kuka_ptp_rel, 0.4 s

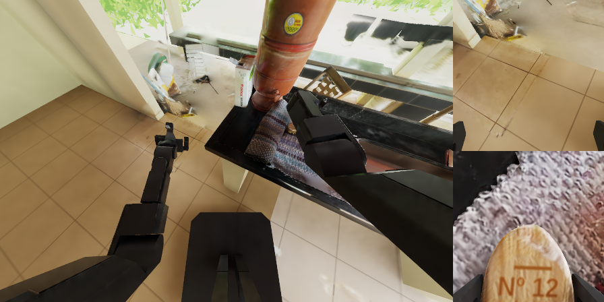R joints -47 9 13 -40 -26 -72 56, 671 -367 39, 11 -37 -92, -95 -33 2, 63. L joints 5 -9 1 83 -1 1 -32, 603 290 16, 84 13 -53, 4 -98 -18, 99. Torso joints 32. Base. Camera 220 24 545, 50 1 -87, 0 -100 -1

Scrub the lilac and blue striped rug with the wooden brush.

R: PTP_REL {A1 5.90, A2 10.31, A3 6.52, A4 -14.07, A5 1.20, A6 8.31, A7 12.74}
R: GRIP(40.1)
SET_base({forward 0.0, left 0.0, turn_left 0.26})
